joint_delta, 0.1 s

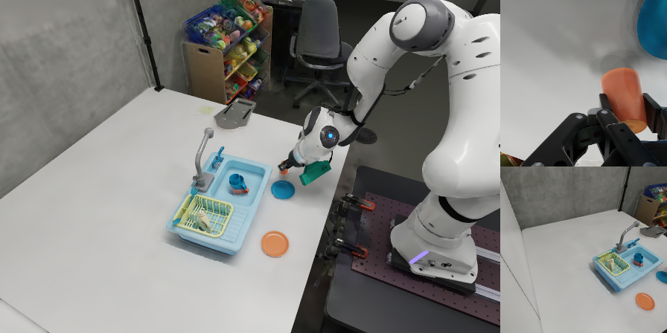R joints -58 45 25 -125 -148 158 134, 477 -232 58, 44 -28 -86, 51 86 -2, 36. Camera 295 543 907, 27 -62 -74, -92 -40 0

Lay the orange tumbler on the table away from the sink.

R518359528365518476443465
